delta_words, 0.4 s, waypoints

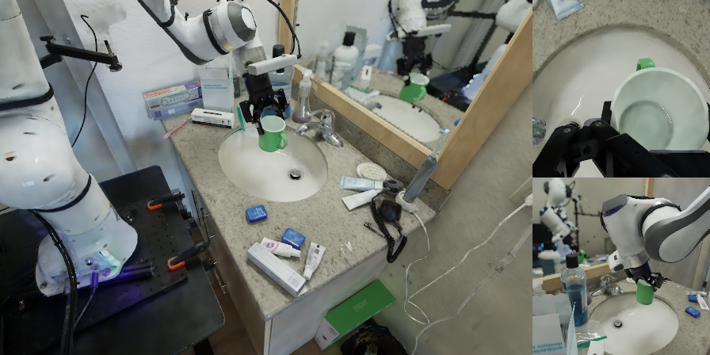R 28 456 651, 33 83 -45, -78 -2 -62, 76. Camera 589, 2 71 70, 100 -2 0

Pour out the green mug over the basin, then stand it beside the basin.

R left 7 up 7 away 19 tipaway 13 ccw 1 tipleft 9 close 40
